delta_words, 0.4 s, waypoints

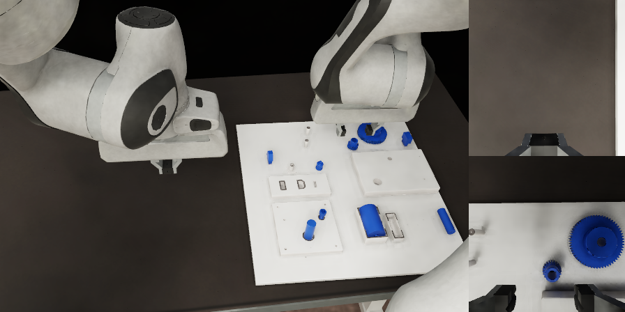R 262 645 661, -3 100 2, 100 2 9, 47. L -100 579 498, 0 100 0, 100 0 8, 0. Camera 708, 2 74 67, 100 -2 0

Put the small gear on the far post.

R right 7 down 12 away 4 tipnear 1 tipright 2 open 1 L right 0
